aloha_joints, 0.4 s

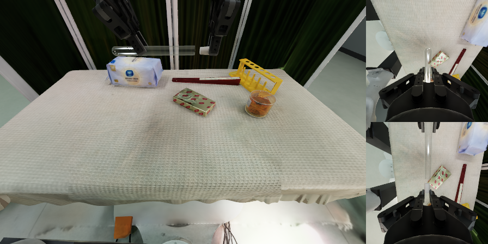R joints 19 -14 2 -143 5 130 -120, 410 -79 241, -1 6 -100, 100 6 0, 13. L joints -3 -19 -9 -150 -38 132 -124, 403 91 241, 3 -43 -90, 100 5 1, 19. Camera 76 -23 337, 68 3 -73, 5 -100 0
[-0.047, -0.336, -0.161, -2.626, -0.672, 2.305, -2.156, 0.22, 0.330, -0.248, 0.043, -2.499, 0.080, 2.264, -2.098, 0.15]

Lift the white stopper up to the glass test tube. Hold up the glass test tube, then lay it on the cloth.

[-0.047, -0.336, -0.161, -2.625, -0.672, 2.305, -2.156, 0.01, 0.337, -0.237, 0.056, -2.486, 0.083, 2.266, -2.074, 0.00]
